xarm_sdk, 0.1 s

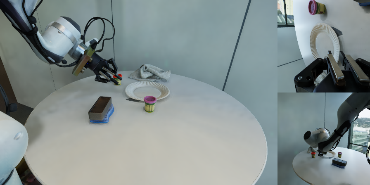R 528 -8 78, 29 -73 -63, -22 59 -78, 25. Camera -62 -350 346, 84 33 -44, 38 -92 3
arm.set_servo_cartesian([527.8, -8.0, 78.4, -128.8, 0.5, -158.8])
arm.set_gripper_position(244)

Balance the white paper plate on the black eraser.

arm.set_servo_cartesian([560.7, 0.5, 49.5, -124.7, -0.2, -159.3])
arm.set_gripper_position(251)
